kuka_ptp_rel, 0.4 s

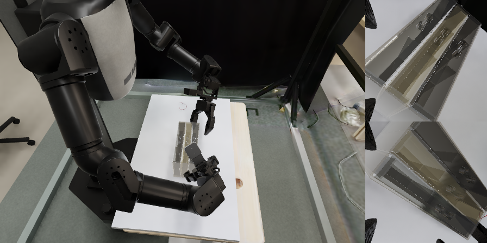R joints -27 -34 39 -54 18 -47 66, 355 -151 81, -16 65 -75, 81 52 28, 92. L joints -28 26 -45 -65 -32 -42 -58, 350 17 90, -17 -64 -75, -60 67 -44, 92. Camera 331 -637 908, -6 66 -75, 100 9 0

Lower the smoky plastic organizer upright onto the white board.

R: PTP_REL {A1 4.64, A2 -3.72, A3 -2.59, A4 -12.89, A5 1.80, A6 5.61, A7 -1.85}
L: PTP_REL {A1 5.79, A2 3.42, A3 2.97, A4 -14.20, A5 -3.25, A6 8.22, A7 0.54}
